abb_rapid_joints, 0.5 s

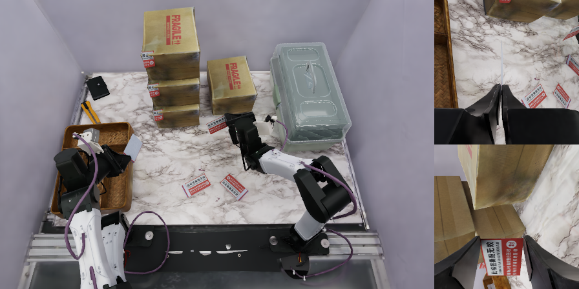R joints 36 97 48 23 26 85, 409 -57 127, 91 13 -39, -33 -32 -89, 52. L joints 24 31 36 -37 36 -13, 214 288 191, 86 -26 -43, -1 -87 50, 0. Camera -133 -19 982, 46 1 -89, 4 -100 1
T_ROB_R: MoveAbsJ [36.1,96.5,48.3,23.4,25.7,85.2], vmax, fine, tool0;
T_ROB_R: g_MoveTo 51.8;
T_ROB_L: MoveAbsJ [23.7,31.3,36.3,-36.8,36.4,-13.0], vmax, fine, tool0;
T_ROB_L: g_MoveTo 0.4;

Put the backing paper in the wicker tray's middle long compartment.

T_ROB_R: MoveAbsJ [37.6,108.6,44.3,51.2,41.2,89.4], vmax, fine, tool0;
T_ROB_R: g_MoveTo 45.9;
T_ROB_L: MoveAbsJ [49.1,40.6,43.6,-57.1,44.0,17.3], vmax, fine, tool0;
T_ROB_L: g_MoveTo 0.0;
